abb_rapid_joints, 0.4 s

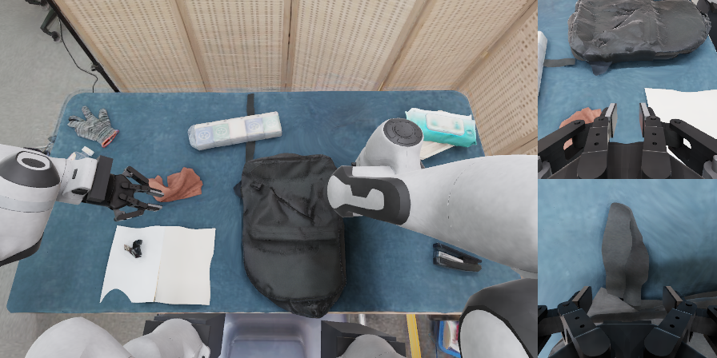R joints 9 9 -3 -148 0 157 54, 444 -212 64, 0 -1 -100, -100 6 0, 78. L joints -32 -9 65 -150 -36 117 97, 349 317 162, 5 -70 -71, -100 -7 0, 26. Camera 157 8 853, 36 4 -93, 7 -100 -1
T_ROB_R: MoveAbsJ [8.7,9.3,-3.1,-147.8,0.3,157.0,53.6], vmax, fine, tool0;
T_ROB_R: g_MoveTo 78.0;
T_ROB_L: MoveAbsJ [-31.6,-8.6,64.8,-149.7,-35.5,117.3,97.3], vmax, fine, tool0;
T_ROB_L: g_MoveTo 25.9;

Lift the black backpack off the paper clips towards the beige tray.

T_ROB_R: MoveAbsJ [8.3,17.4,-2.3,-145.3,1.9,162.8,52.5], vmax, fine, tool0;
T_ROB_R: g_MoveTo 78.2;
